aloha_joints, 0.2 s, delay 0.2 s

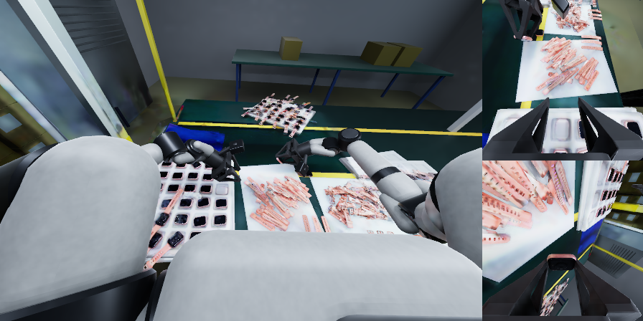R joints -22 38 -14 -89 -70 -70 -21, 536 -127 108, 22 70 -68, 1 70 72, 43. L joints -17 67 -31 -136 24 29 -51, 414 57 140, 1 -73 -69, -100 -5 4, 49. Torso joints 526. Base. Camera 60 56 567, 70 -2 -71, 1 -100 4
[-0.302, 1.165, -0.533, -2.368, 0.416, 0.514, -0.883, 0.55, -0.390, 0.666, -0.248, -1.551, -1.226, -1.218, -0.364, 0.48, 0.526, 0.000, 0.000, 0.000]

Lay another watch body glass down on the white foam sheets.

[-0.407, 1.204, -0.638, -2.396, 0.403, 0.599, -0.844, 0.56, -0.446, 0.638, -0.269, -1.486, -1.287, -1.232, -0.408, 0.36, 0.526, 0.000, 0.000, 0.001]
